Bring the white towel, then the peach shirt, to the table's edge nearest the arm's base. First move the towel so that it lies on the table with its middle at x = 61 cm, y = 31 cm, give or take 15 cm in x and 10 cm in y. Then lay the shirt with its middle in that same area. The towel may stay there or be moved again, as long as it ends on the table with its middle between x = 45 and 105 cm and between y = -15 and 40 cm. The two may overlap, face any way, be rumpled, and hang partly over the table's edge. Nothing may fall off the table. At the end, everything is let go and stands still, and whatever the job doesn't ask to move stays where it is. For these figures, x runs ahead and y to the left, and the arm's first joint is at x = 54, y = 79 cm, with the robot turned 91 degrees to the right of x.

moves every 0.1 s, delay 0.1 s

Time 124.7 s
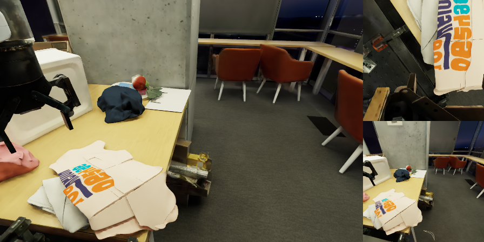C531 R435553320500600500567500574087e441431215

hold
hold
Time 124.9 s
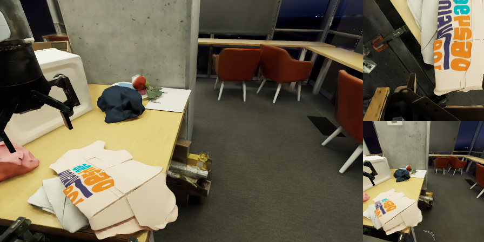C531 R435553320500600500567500575087e441431215

hold
hold
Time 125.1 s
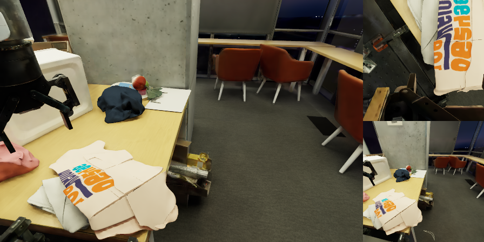C531 R435553320500600500567500575087e441431215

hold
hold
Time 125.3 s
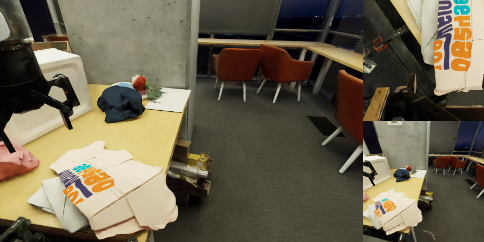C531 R435553320500600500567500575087e441431215

done
